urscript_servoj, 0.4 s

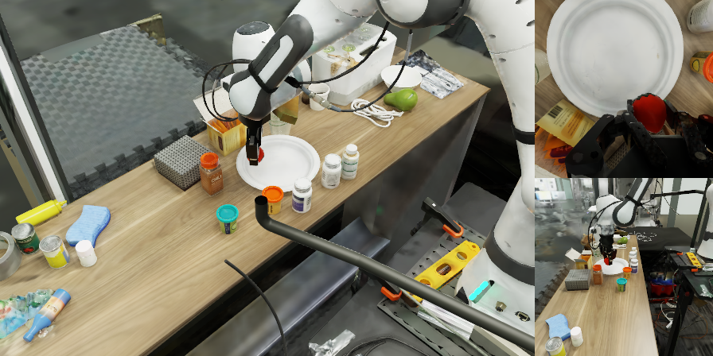R joints 11 39 -4 -111 5 149 -40, 613 78 78, -1 1 -100, -67 74 1, 39. Camera -88 680 912, 52 -48 -70, -68 -73 0
servoj([0.1894, 0.6787, -0.0670, -1.9310, 0.0928, 2.6009, -0.6986])
rq_move(133)

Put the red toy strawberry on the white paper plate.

servoj([0.1490, 0.7249, -0.0549, -1.8786, 0.0601, 2.6030, -0.8115])
rq_move(255)
